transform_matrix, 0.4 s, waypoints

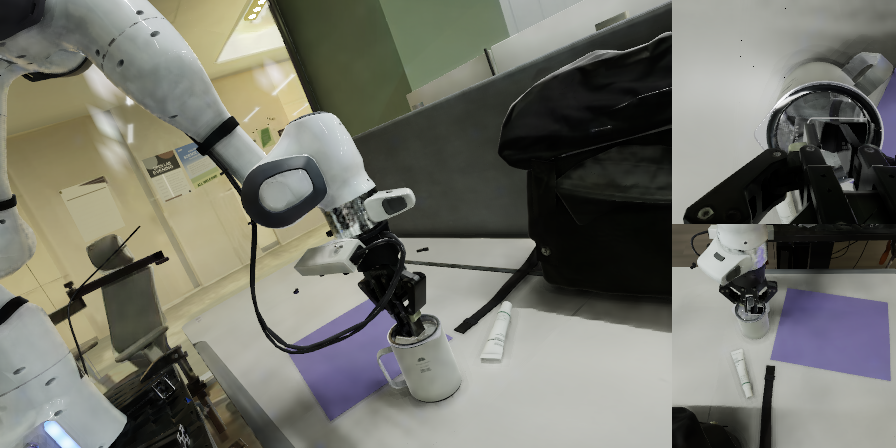R 473 -258 108, 2 -9 -100, -7 99 -9, 21. Camera 179 -702 403, 47 86 -19, 77 -51 -39
matrix: -0.997 -0.069 0.020 0.473 -0.070 0.993 -0.090 -0.258 -0.014 -0.091 -0.996 0.108; gripper: 0.021

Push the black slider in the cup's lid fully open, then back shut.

matrix: -0.998 -0.056 0.007 0.463 -0.056 0.995 -0.082 -0.247 -0.002 -0.082 -0.997 0.121; gripper: 0.020
